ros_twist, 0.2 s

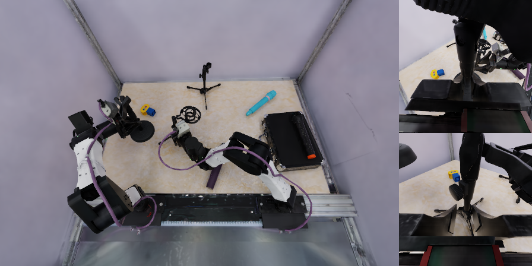R 339 166 82, 83 56 -6, 56 -83 3, 39. L 296 305 245, 64 -76 -16, -76 -65 2, 17. Camera -109 18 862, 49 4 -87, 1 -100 -4

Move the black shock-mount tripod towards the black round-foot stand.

right_twist: {linear: {x: 0.000, y: 0.000, z: -0.001}, angular: {x: -0.01, y: 0.00, z: 0.01}}
right_gripper: {position: 0.040}
left_twist: {linear: {x: 0.000, y: 0.000, z: 0.000}, angular: {x: 0.00, y: 0.00, z: 0.00}}
left_gripper: {position: 0.000}
